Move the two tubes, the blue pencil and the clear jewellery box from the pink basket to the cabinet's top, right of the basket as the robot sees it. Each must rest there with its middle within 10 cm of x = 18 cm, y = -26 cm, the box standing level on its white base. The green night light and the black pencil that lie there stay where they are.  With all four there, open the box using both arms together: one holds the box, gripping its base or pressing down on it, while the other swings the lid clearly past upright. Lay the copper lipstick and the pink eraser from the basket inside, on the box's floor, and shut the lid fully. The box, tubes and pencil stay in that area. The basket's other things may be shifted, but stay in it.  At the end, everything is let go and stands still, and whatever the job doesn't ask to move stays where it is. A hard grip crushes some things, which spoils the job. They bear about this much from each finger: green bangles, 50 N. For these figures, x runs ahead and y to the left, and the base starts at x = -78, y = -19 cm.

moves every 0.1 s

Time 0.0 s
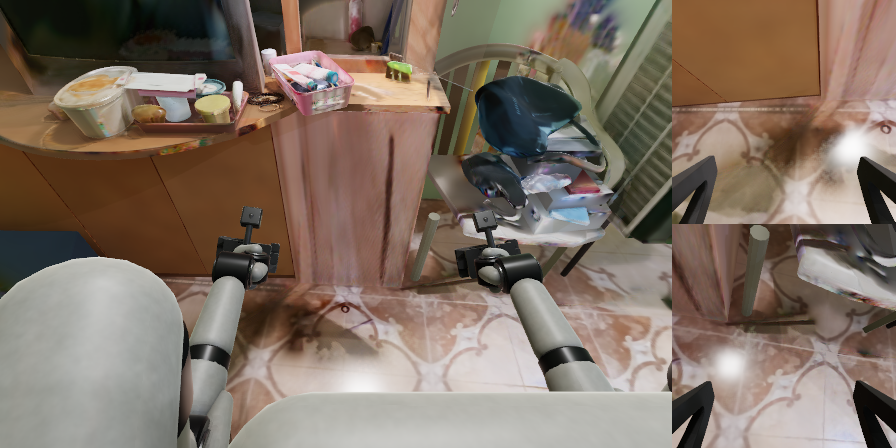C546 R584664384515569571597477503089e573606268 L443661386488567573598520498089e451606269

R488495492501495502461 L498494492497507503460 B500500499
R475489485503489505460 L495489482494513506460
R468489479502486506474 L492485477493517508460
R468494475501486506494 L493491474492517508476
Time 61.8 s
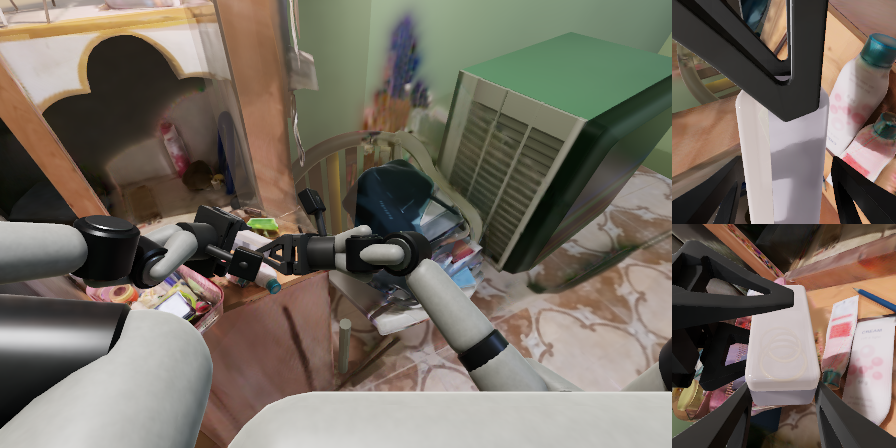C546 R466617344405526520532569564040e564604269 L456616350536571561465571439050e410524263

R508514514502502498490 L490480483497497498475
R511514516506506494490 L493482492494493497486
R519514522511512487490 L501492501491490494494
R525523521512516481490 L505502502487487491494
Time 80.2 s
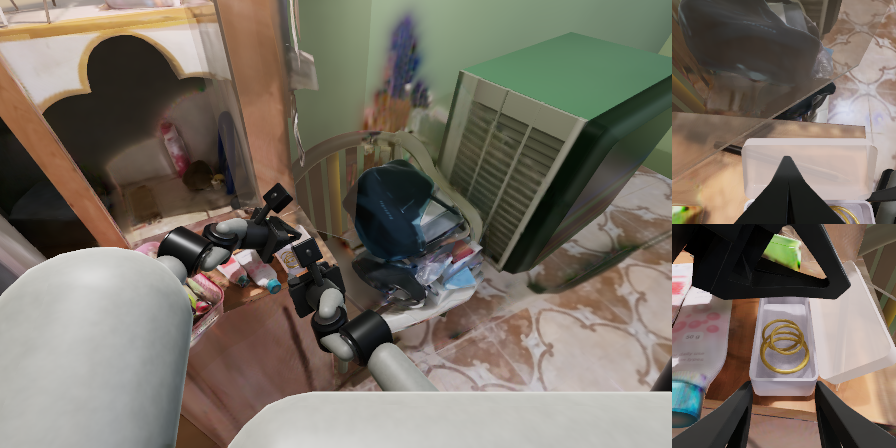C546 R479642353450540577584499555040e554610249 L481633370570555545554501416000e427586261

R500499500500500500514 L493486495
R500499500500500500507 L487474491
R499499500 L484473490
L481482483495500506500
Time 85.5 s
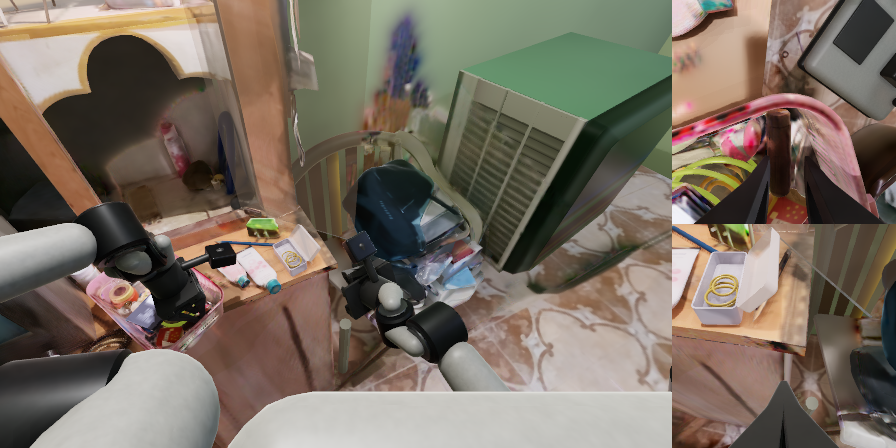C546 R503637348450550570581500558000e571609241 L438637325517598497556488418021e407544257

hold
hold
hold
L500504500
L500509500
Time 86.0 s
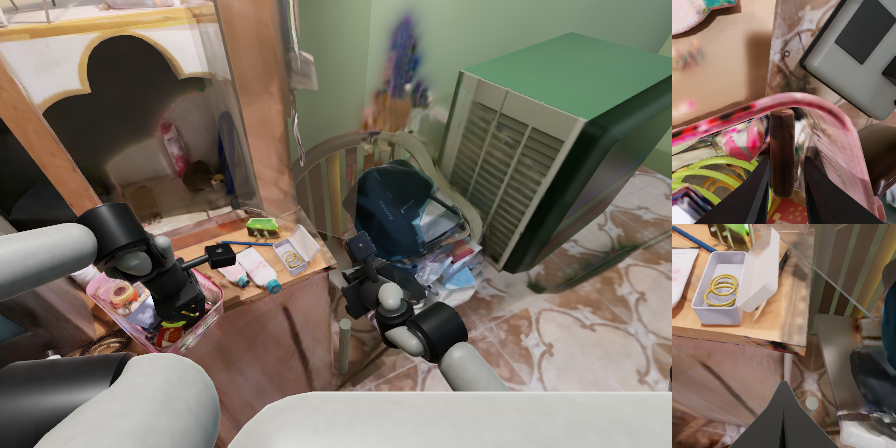C546 R503637348450550570581500558000e571609241 L437638325517599498557489418021e407544258

L501512499
L501512498
L501507498
L501502499
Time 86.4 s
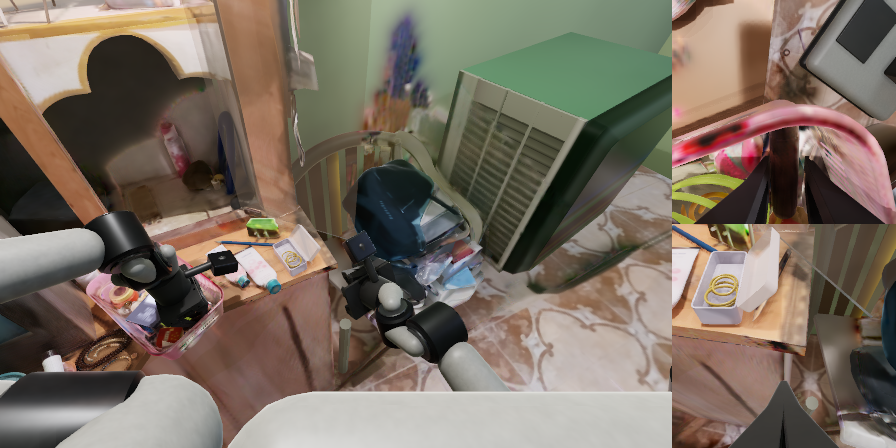C546 R503637348450550570581500558000e571609241 L437642324516599497557488418021e408543260

L501498501500501499488
L501498502500501499488
L501498501500501500493
L501498500500500500494
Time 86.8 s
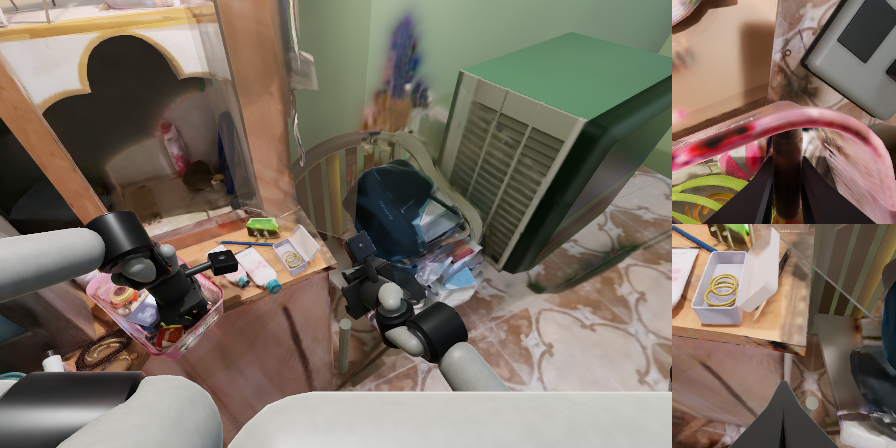C546 R503637348450550570581500558000e571609241 L437642325516599497556489418016e408543261

L501498500500500499494
L501498500
hold
L498483501
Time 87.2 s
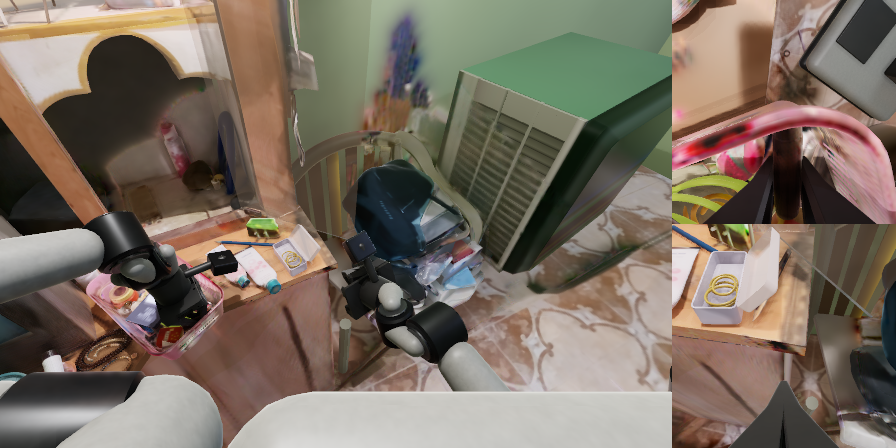C546 R503637348450550570581500558000e571609241 L437642324517599496556488418016e408542260

L495468501
L498457508e500460502
R500498498e500501500 L501453511e505440513
R500497500e501506501 L510454522504501502490
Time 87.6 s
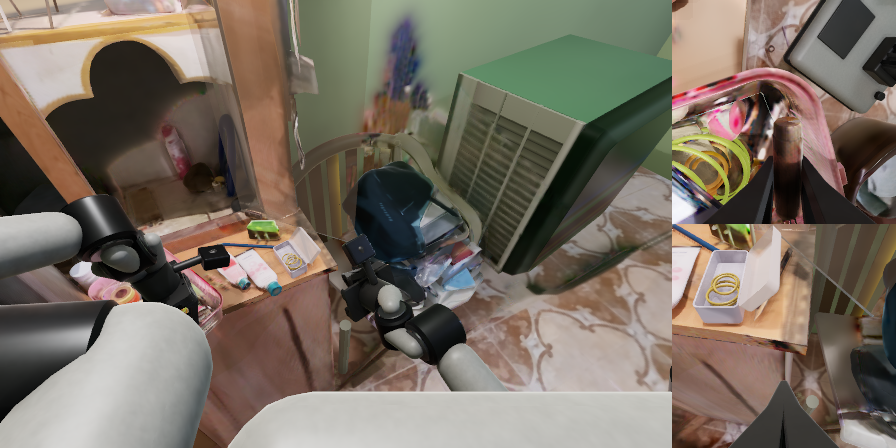C546 R503638344450550570581500558000e571609237 L436630320517598494556485419016e407534255

L519462534507502503490
R500504500 L521493508e501514505
R500503499 L513516482493499497490e502504505
L502510491497500500490
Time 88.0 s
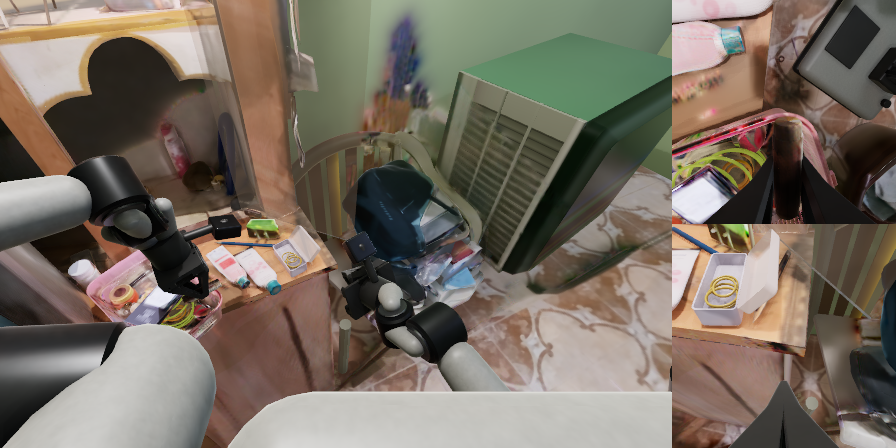C546 R503638348450550570581500558000e571609241 L442624328518598496556486418016e408535260

L498500503
L499500503
L499500502
L499500502
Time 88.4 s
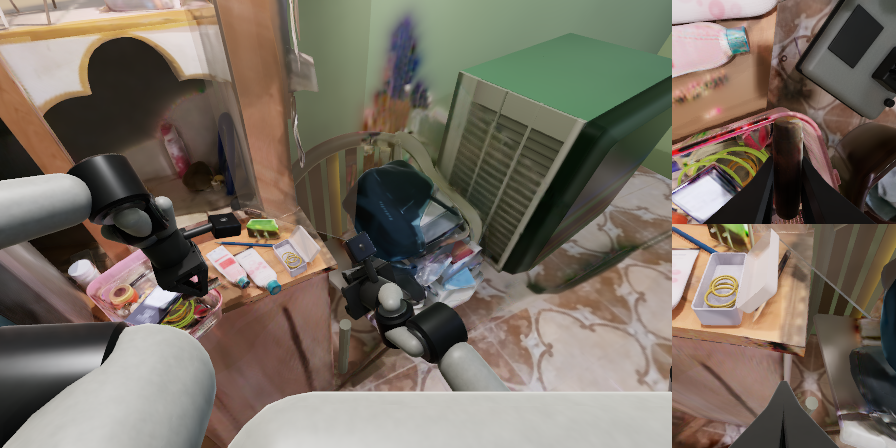C546 R503638348450550570581500558000e571609241 L442623329517598497556488418016e408534261

hold
hold
L507501508502513500490
L515502516504525499490
L518502518504531499490
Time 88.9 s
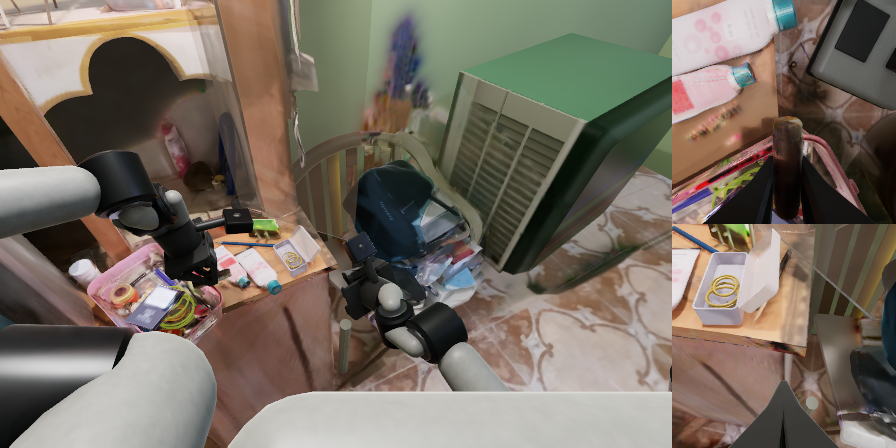C546 R503638348450550570581500558000e571609241 L447622334518598500535493407016e410531264

L515506515503530500490
L516506514503530500490
L516505515503531500490
L515506515503531499490
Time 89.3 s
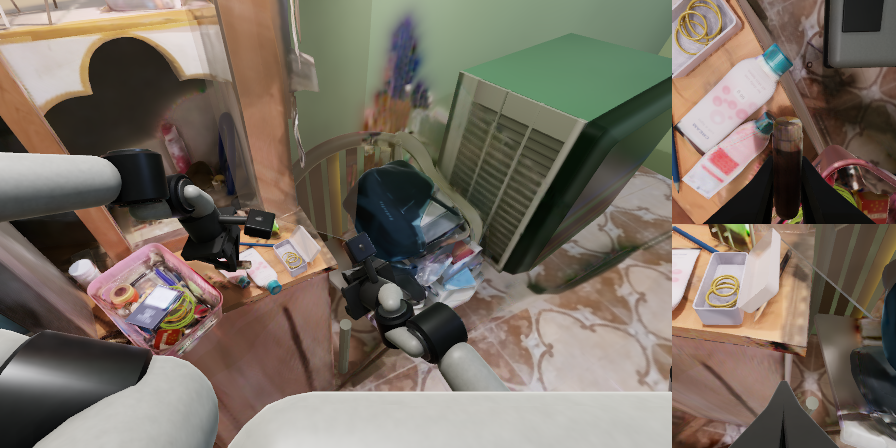C546 R503638348450550570581500558000e571609241 L454622342518598499491501400016e414527272

L515506516504530500490
L515506516504530500490
L517506516503531500490
L516506516503530500490
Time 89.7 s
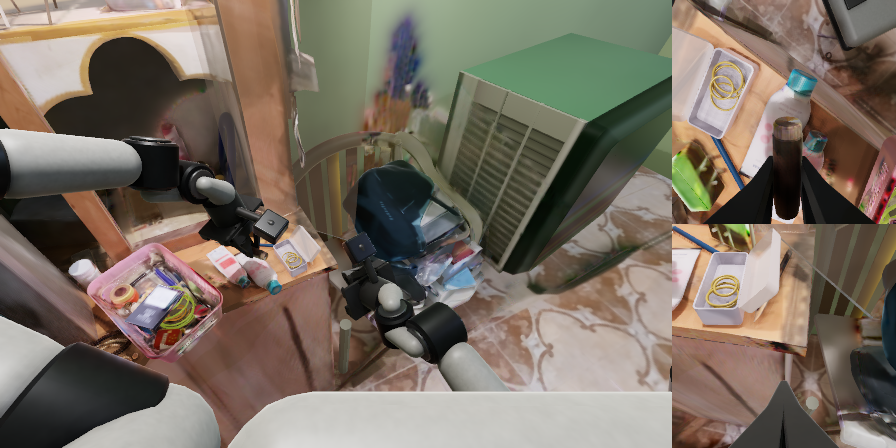C546 R503638348450550570581500558000e571609241 L461622350519598499450509414016e419527280

L516506516503530500490
L516506517504531500490e528498532
L517506519505531500490e531499533
L518511517505529501490
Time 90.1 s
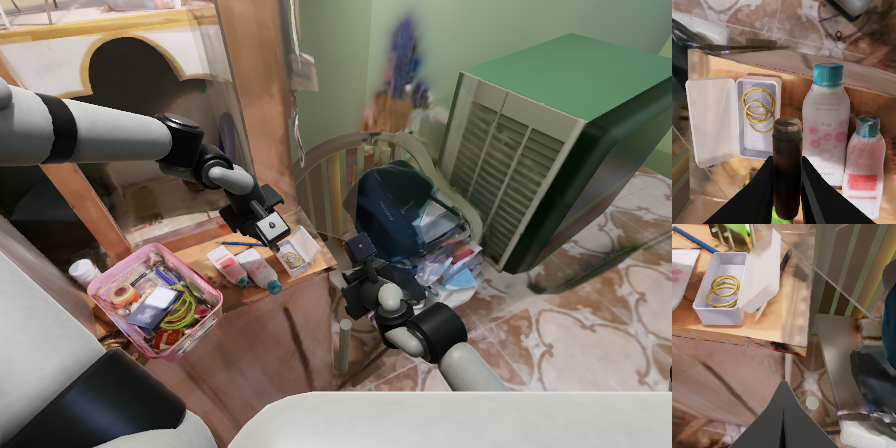C546 R503638348450550570581500558000e571609241 L468623357519598498418514444016e429528292

L519515516505527500490
L515532506501516500490
L511543500499506500490
L506532496
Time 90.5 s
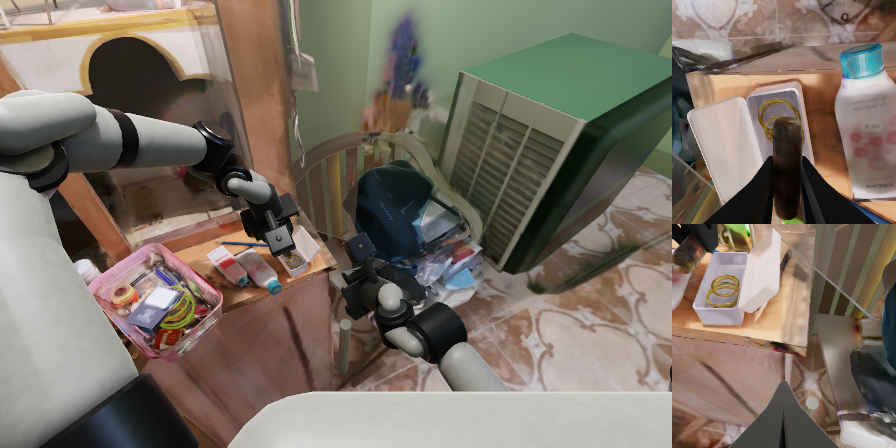C546 R503638348450550570581500558000e571609241 L473633359519598496409516462016e436535298

L503514497e506504505
L500500503e504496503
L499498504
hold
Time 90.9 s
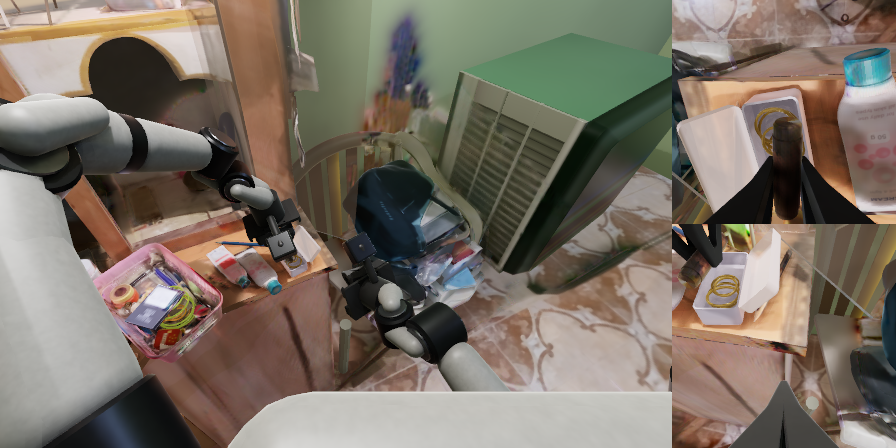C546 R503638348450550570581500558000e571609241 L473634360519598496409516462016e438536300

L501502500
L500502500
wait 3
L501507501500499500490
L502511502500498500490
L503513502500497499490
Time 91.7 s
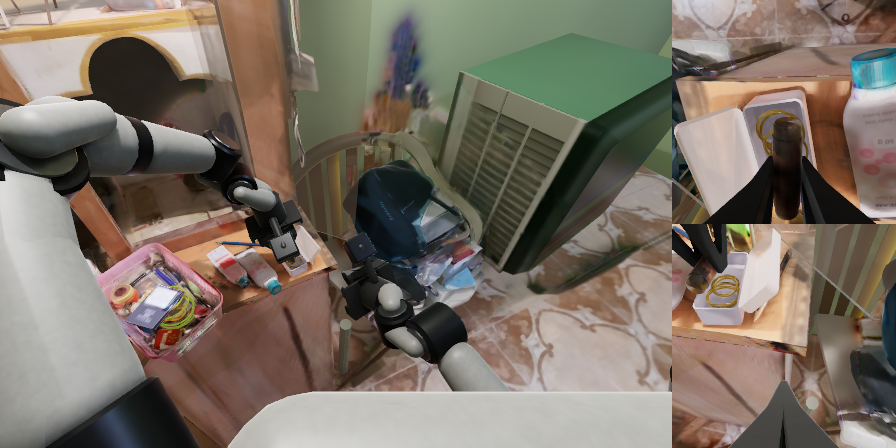C546 R503638348450550570581500558000e571609241 L474637360518598497409516461016e439537300

L503512501
L502509502
L502508503500498500490
L502508503
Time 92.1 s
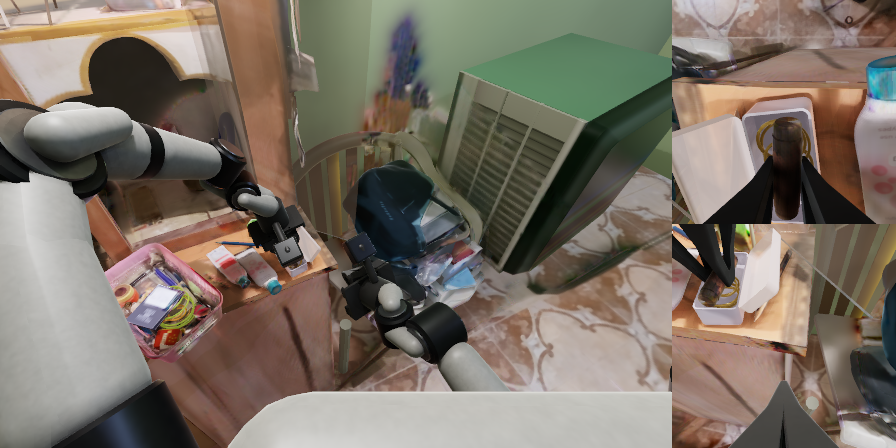C546 R503638348450550570581500558000e571609241 L475640360519598497411516458016e441538302

L502508502
L502507502501499500490
L501504502
L500502500
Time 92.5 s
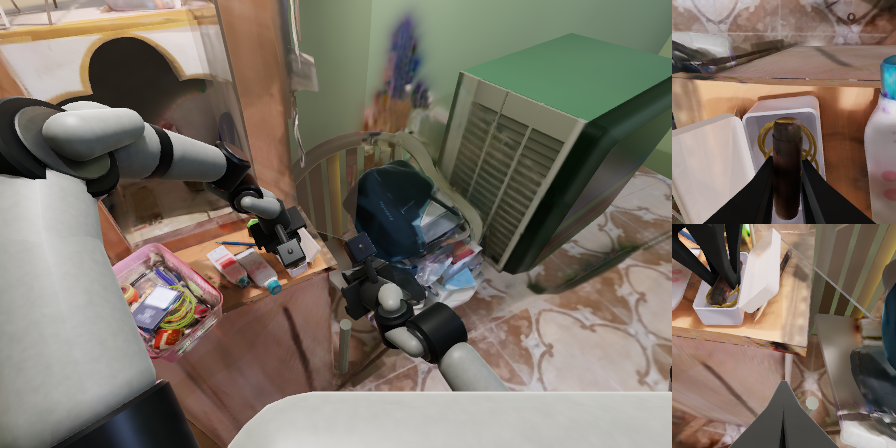C546 R503638348450550570581500558000e571609241 L475641361519598498411516457016e443538303

L500502499499500499514
L500502499499500499507
L501501500500500500505
hold
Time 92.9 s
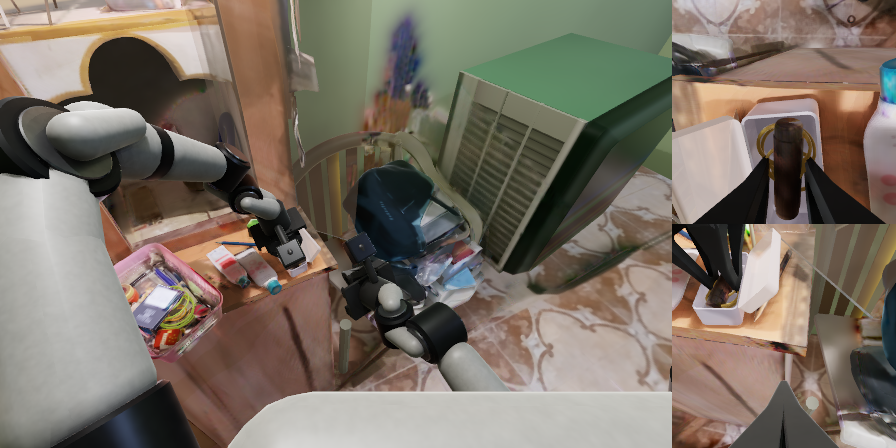C546 R503638348450550570581500558000e571609241 L476642361519598497411516457022e442537302

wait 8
L495479500
L491456501
L479449499500489500500
L471456495500479501500e465468470
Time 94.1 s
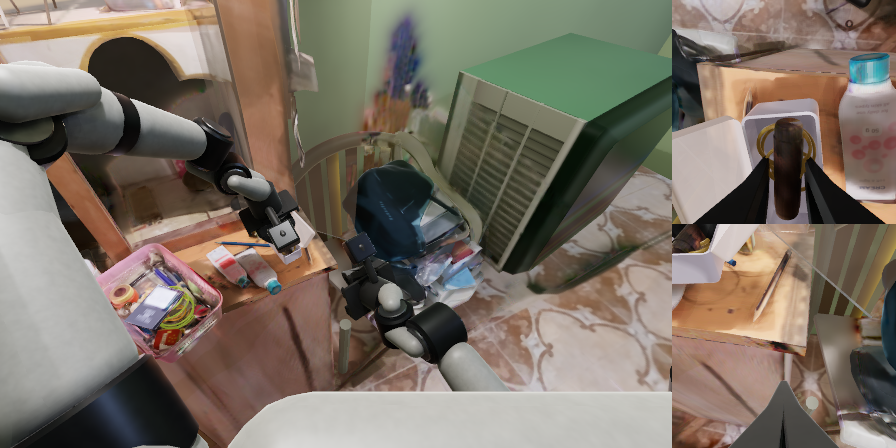C546 R503638348450550570581500558000e571609241 L472628360520598498415516449022e437528298

L468479481497472500500e462479466
L469493476496469499500
L470498476496468500500
L473495479497469499500
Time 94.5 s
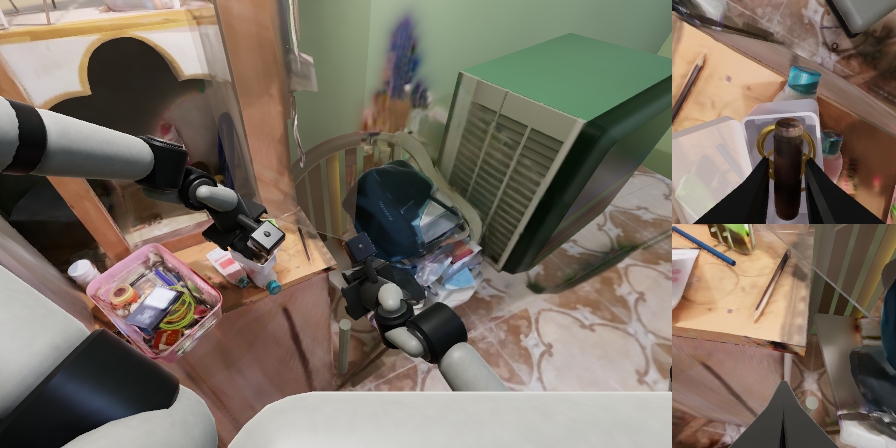C546 R503638348450550570581500558000e571609241 L459626349519598501446511417022e425521286

L472493481498469499500
L472495480497468499500
L475495480497468499500
L475494482499469499500
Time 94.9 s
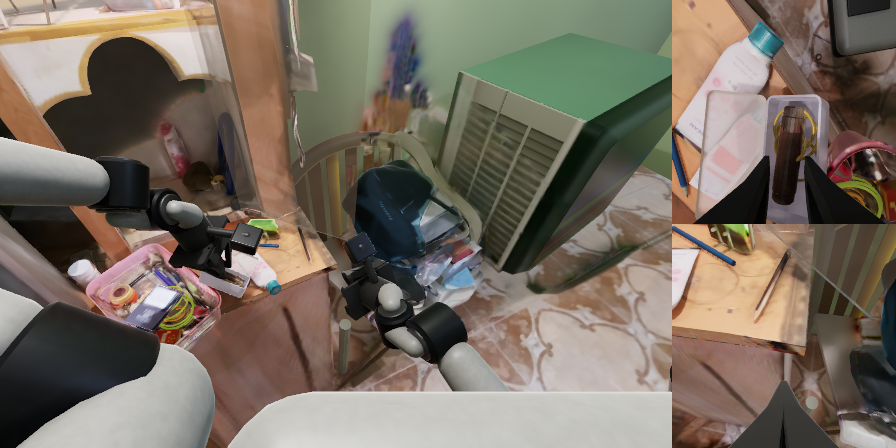C546 R503638348450550570581500558000e571609241 L447626339518598503489505401022e418516275

L474495481499469500500
L474496481498469500500
L477501484498471499500e493498482
L478506486499472500500e492505485
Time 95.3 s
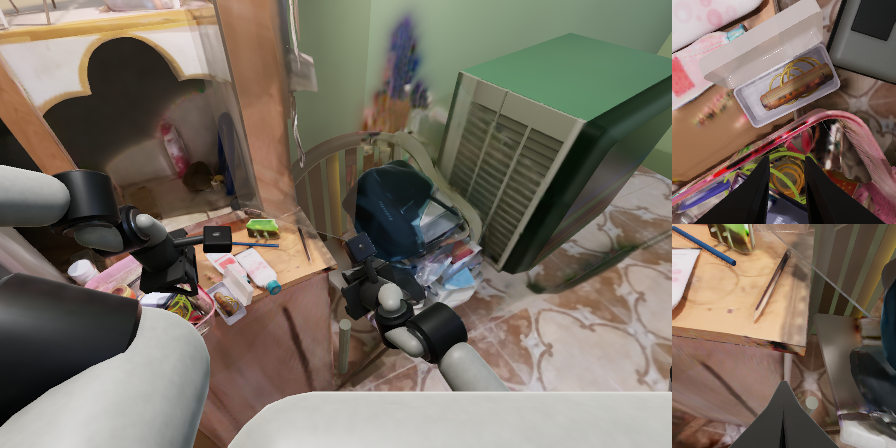C546 R503638348450550570581500558000e571609241 L436626331515599506532501405022e416514269

L492523493500483499500
L504536501500495499500
L505528502
L498516495
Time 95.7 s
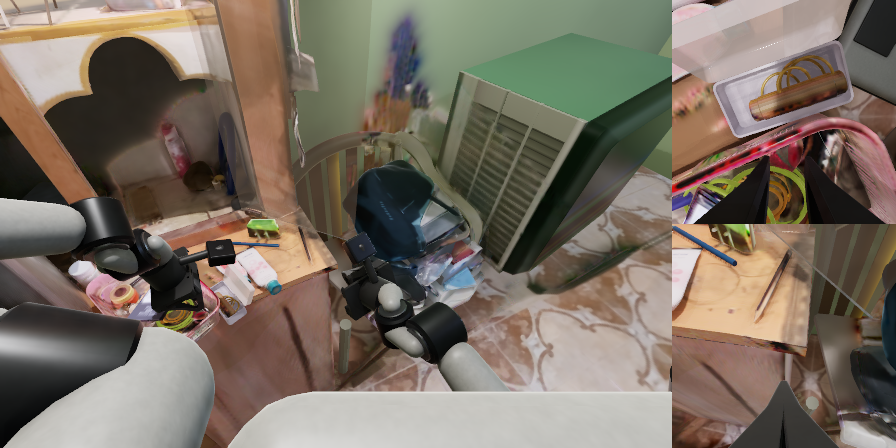C546 R503638348450550570581500558000e571609241 L437636329517598506541499409022e412523268

L497503500
L497500504
L497500504
L497500503
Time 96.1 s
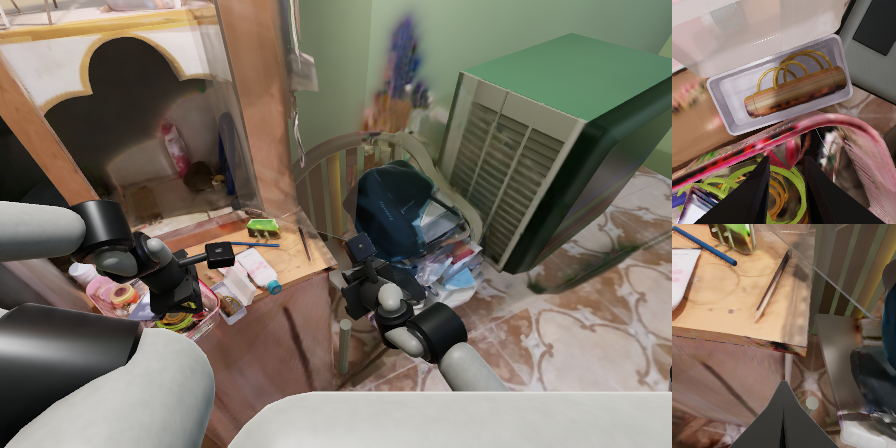C546 R503638348450550570581500558000e571609241 L436636329516598506541499409022e412524268

L498500503
hold
hold
hold
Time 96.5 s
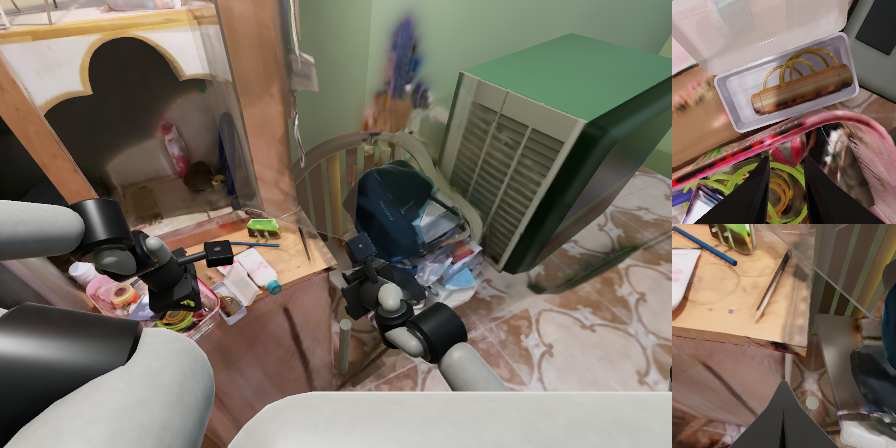C546 R503638348450550570581500558000e571609241 L436636329516599507541500409022e412523268

hold
hold
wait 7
L500484503498497503493
L499467506496495507493
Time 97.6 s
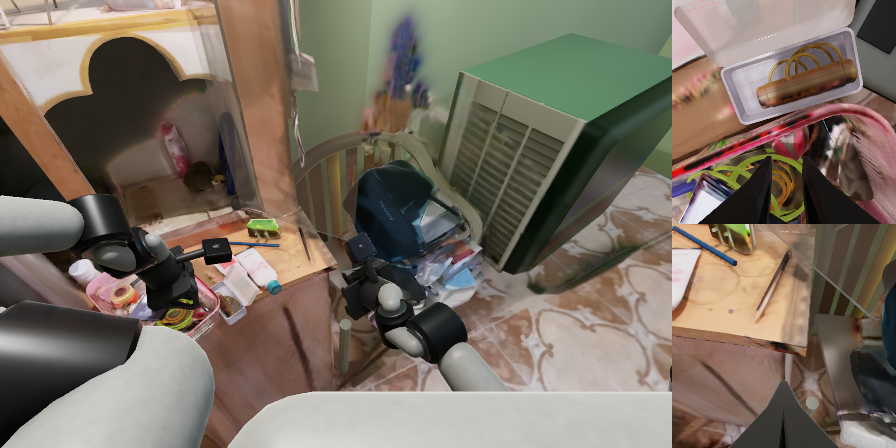C546 R503638348450550570581500558000e571609241 L435632330512599506545500410016e413523269

L505469514494494510500
L509484515492492512500
L511504506488490511500
L509514501486489512500
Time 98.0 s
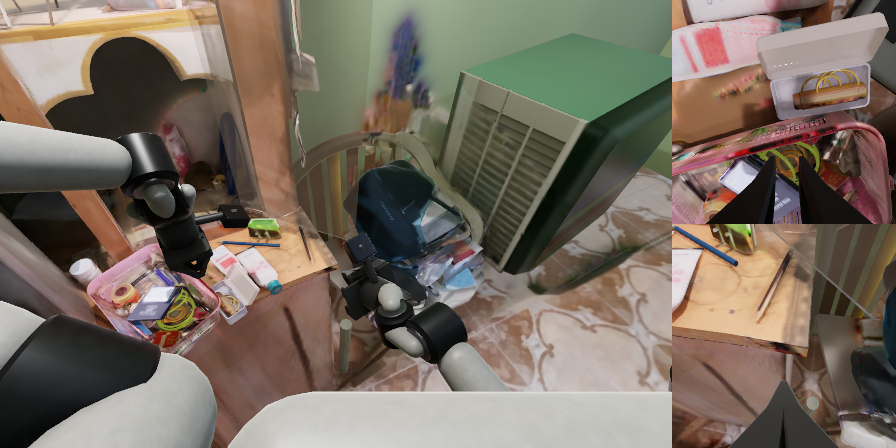C546 R503638348450550570581500558000e571609241 L438624338497600498555500416014e420520278

L508510509488491514500
L508507511489491514500
L508510510489491514500
L509512511490492513500
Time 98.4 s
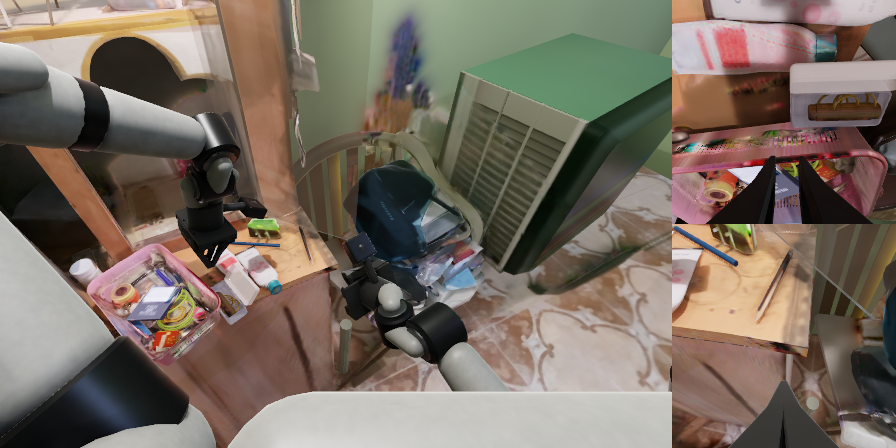C546 R503638348450550570581500558000e571609241 L440625345479596483566501425014e434522294

L507510504493496508500
L504513496496499503500
L500515492497499500500e497515501
L499516493e495517500
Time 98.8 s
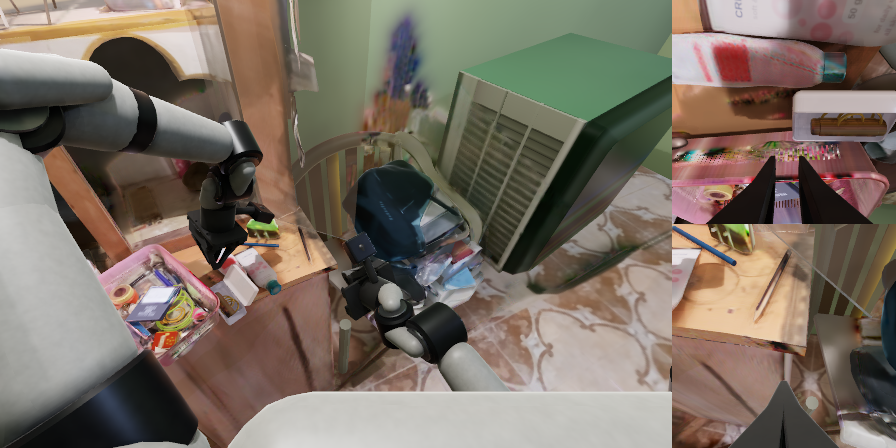C546 R503638348450550570581500558000e571609241 L441629346474594479567502426014e440527300

L499514494
L498511495
L498509497499499500500
L498509497
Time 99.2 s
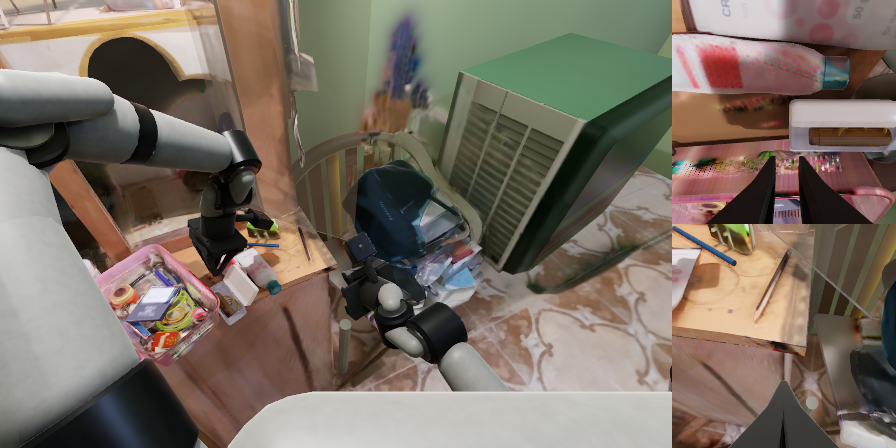C546 R503638348450550570581500558000e571609241 L441632344475594478568500427014e439530299

L498510497
L499509497
L499506498
L500503499
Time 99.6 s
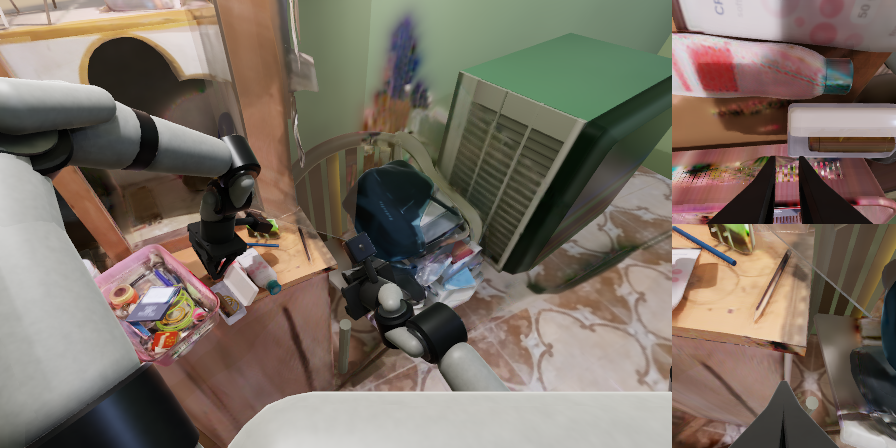C546 R503638348450550570581500558000e571609241 L440634344475594477569500427014e438531300

L500503499
L500503499
L500503499
L500503499
L500502499
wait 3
L499507498
L498511497
L498510497
L498508498
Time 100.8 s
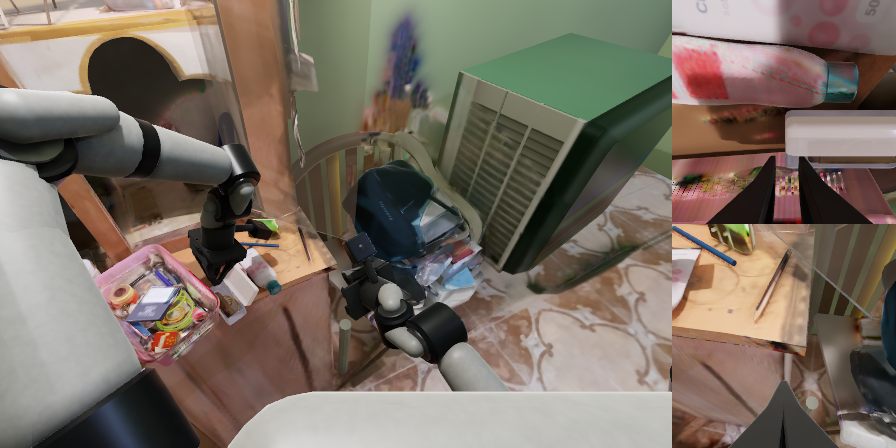C546 R503638348450550570581500558000e571609241 L440637343475594477568500427014e438533300

L498507500
L498509498
L498508498
L498507499
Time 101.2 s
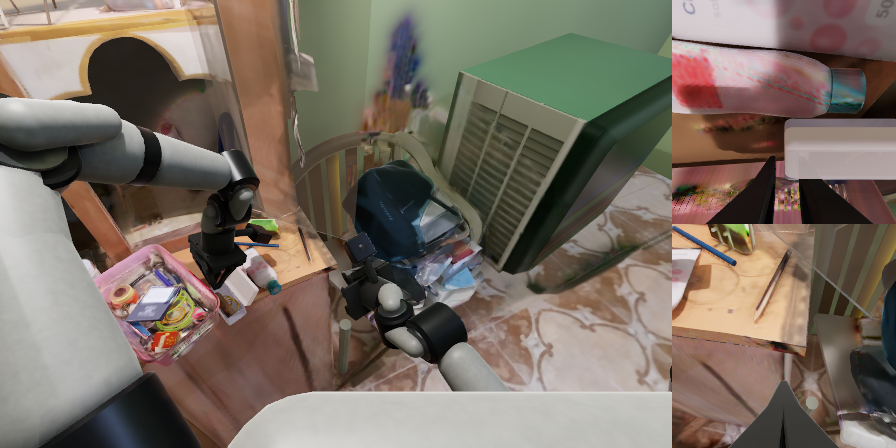C546 R503638348450550570581500558000e571609241 L439639342476594477569500427014e438535300

L497506500
L498507499
L498505499
L499502500
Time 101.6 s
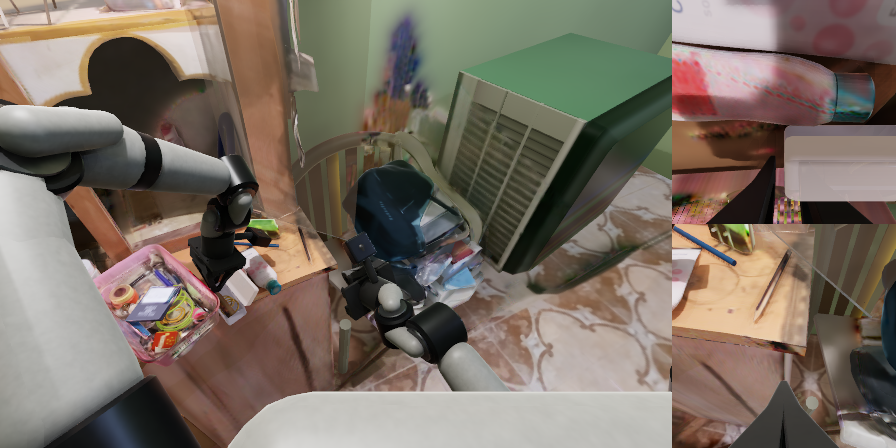C546 R503638348450550570581500558000e571609241 L439641341476594477569500427014e438536300

L499501501500500501486
L499500502500500501486
hold
hold
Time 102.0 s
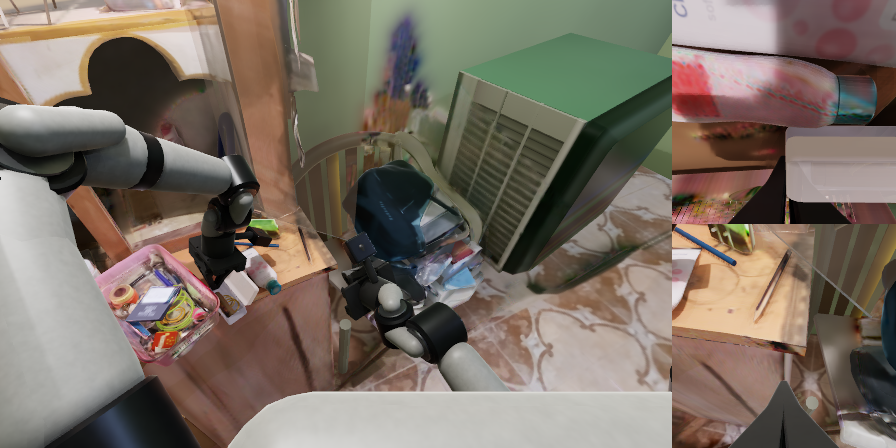C546 R503638348450550570581500558000e571609241 L439641342475594477568500427001e438536300

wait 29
R489496493504497500540 L500499503
R478490486509495499540 L500496507
R471488482512494499540 L501491511
R474489483512494499523 L502486514
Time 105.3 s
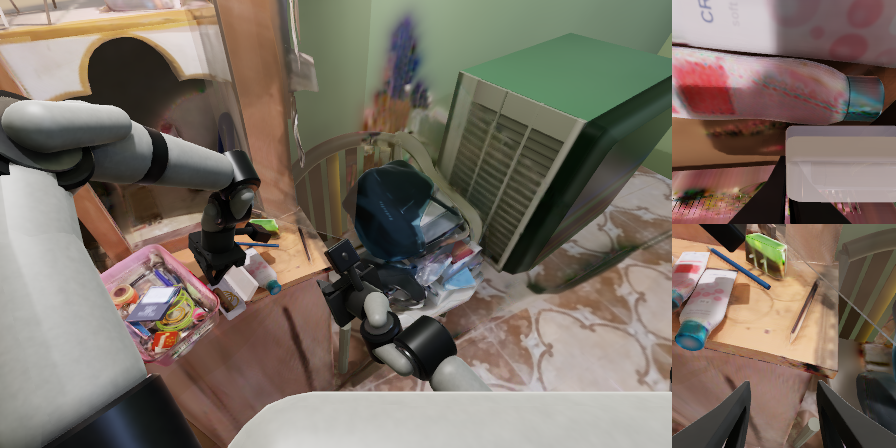C546 R494632343445541573577492563045e572608240 L439639344475594476569500427001e440535301

R474491483511494499510 L506483517503500498499
R474493481510494499500 L509484517504500497499
R474491482511495499500 L515488514505499494499
R477491485511495499500 L518490512506499492499
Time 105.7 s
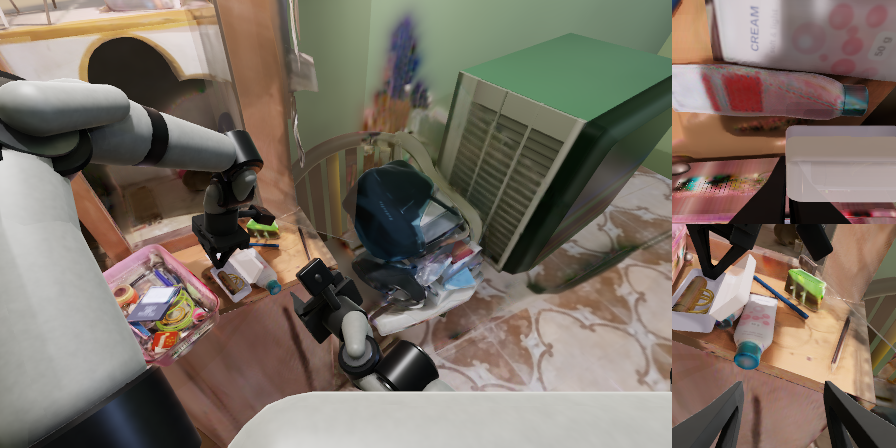C546 R483628335439530573571481567051e572608239 L442633350478596481569501427001e440532301

R484495491507496499500 L513495507505499494499
R487497498505498499500e490504497 L511496506505499495499
R485497501505498499500e486505497 L514497505505499494499
R482497499504498501500 L514497505505499494499
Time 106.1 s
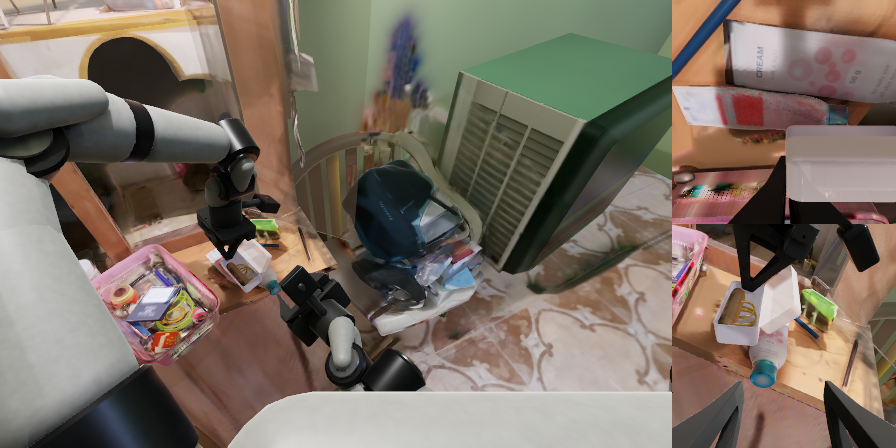C546 R478626334437525573569474568051e570608239 L446631353485598487570502429001e438531299

R487500498502498501500 L509499503503500496499
R490502501 L509499502503500496499e499495499
R493502504 L510499502503500496499e500494499
R493502505 L507497504503500497499
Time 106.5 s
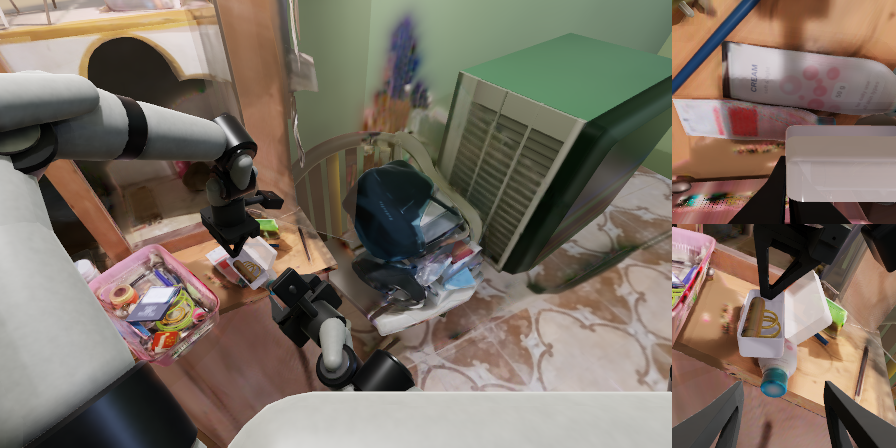C546 R475627334436525573568475568051e567609240 L449630354489599491570501429001e437530298

R495500504e496502504 L505498503502500498499e499498499
R495500505e495502503 L506499502502500497499
R494501505 L508498502502500497499
R493502506 L507498503503499497499
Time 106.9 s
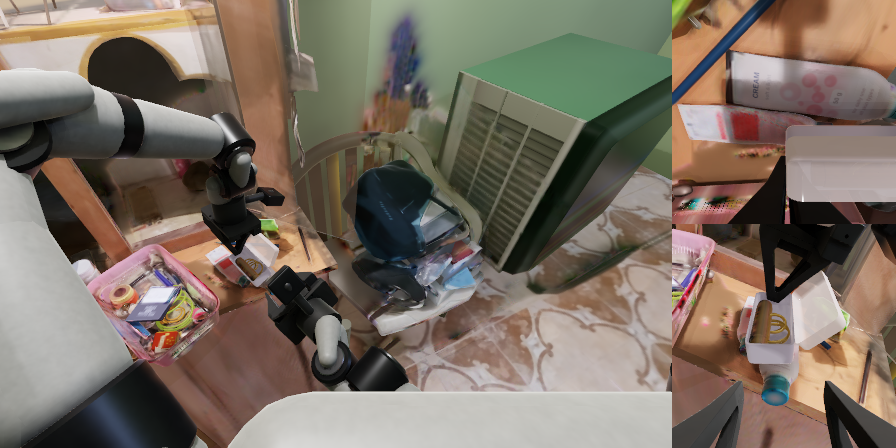C546 R473627336436525573568475569051e566609241 L450629355491599493571501429001e436530298

R495501504 L507498503502500497499
R497500503 L505499501e501496500
R499500502 L503500500e502496501
L502500499
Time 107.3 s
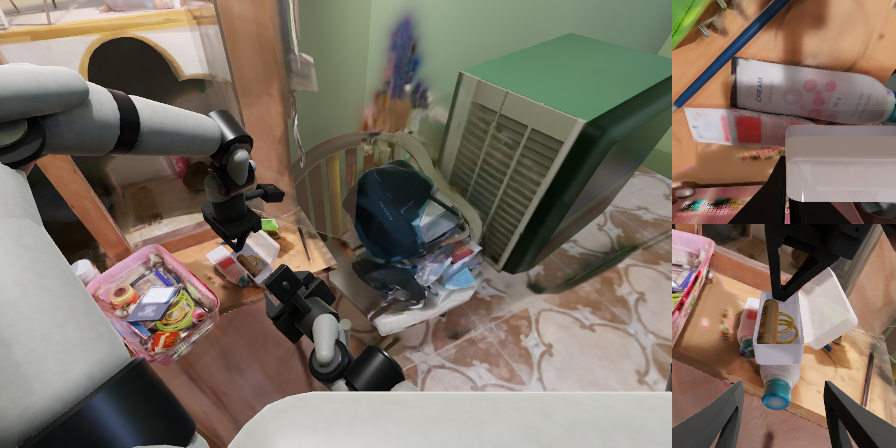C546 R472627336436524573568475569051e565609242 L451628356493600495571501430001e436529297

L504501499
L504502499
L503501500
hold
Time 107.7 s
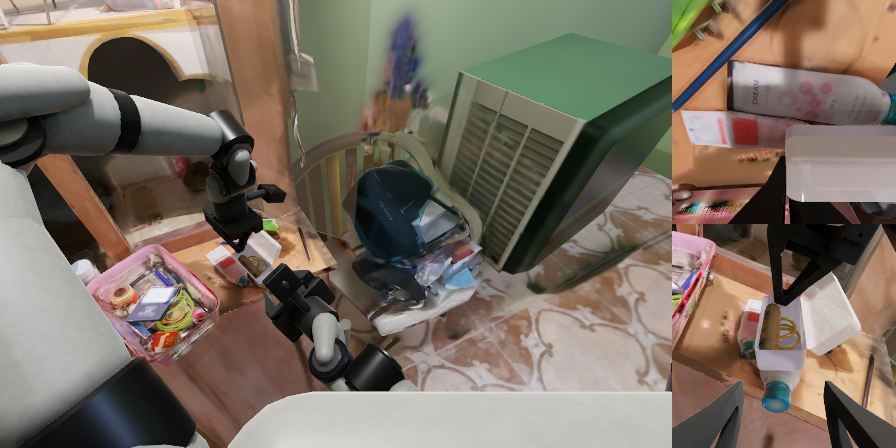C546 R472627336436524573568475569051e564609242 L452629356494600495571501429001e436529298

hold
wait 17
R495505505
R495505505e497501508 Le499502500
R493504508
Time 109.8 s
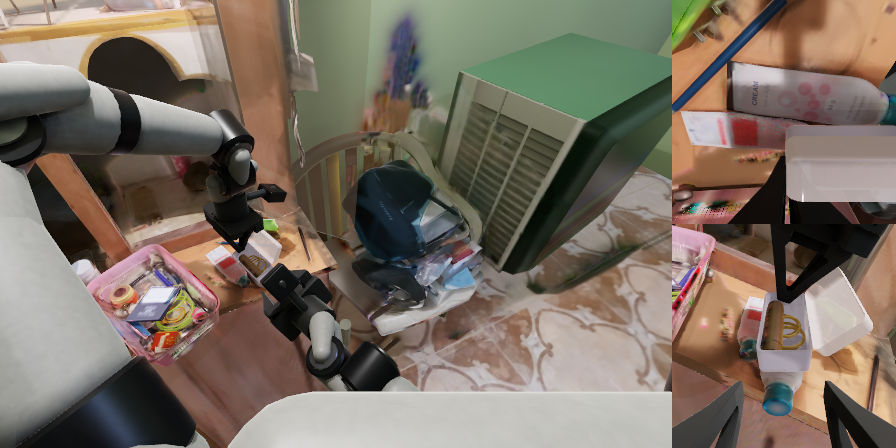C546 R470629338435525572567474569051e563609244 L452628356494600495571501429001e436528298

R495501506
R494503506
R494504507
R494504508
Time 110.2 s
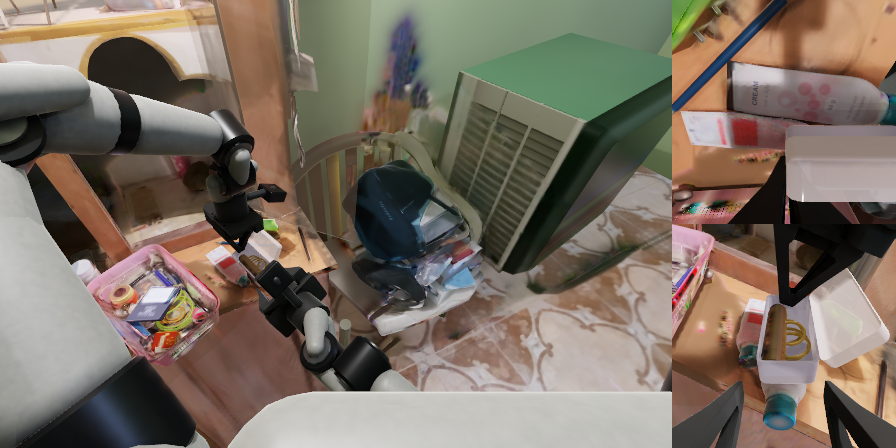C546 R468630340435525572567474570051e561609246 L452628356494600495571501429001e436528298

R497501505e497501506 Le500501500
R498500504
R497502504
R495503504
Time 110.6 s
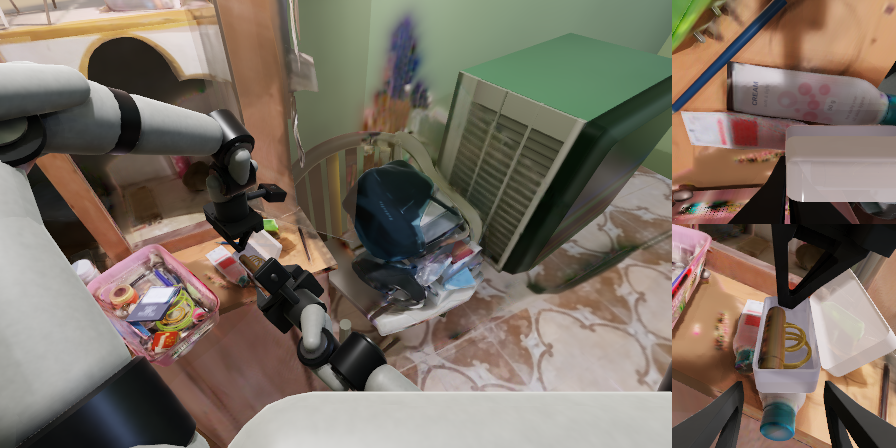C546 R466631342435525572567474570051e560609248 L452628356494600495571501429001e436528298

R497501504
R498500505
R497501506
R498500504
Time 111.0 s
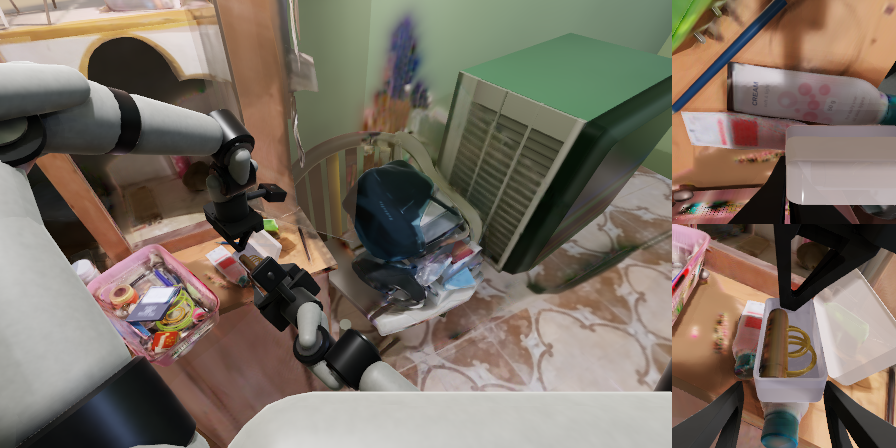C546 R465632343435525572567474570051e558609249 L452628356494600495571501429001e436528298

R500499502
R501499502
R501498502
R501498502
R501499502501500500479
